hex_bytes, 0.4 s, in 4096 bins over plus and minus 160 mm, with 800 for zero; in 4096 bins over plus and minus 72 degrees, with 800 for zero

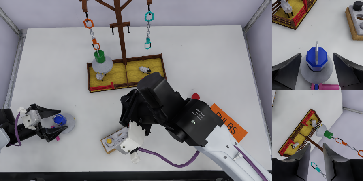R -38 591 194, -69 70 16, -64 -70 33, 28. L -309 810 204, 86 17 48, 50 -3 -87, 70. Camera 899, -2 93 37, 100 2 0

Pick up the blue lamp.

800800800800800800ADD7FD7FF7FB8068097FD306
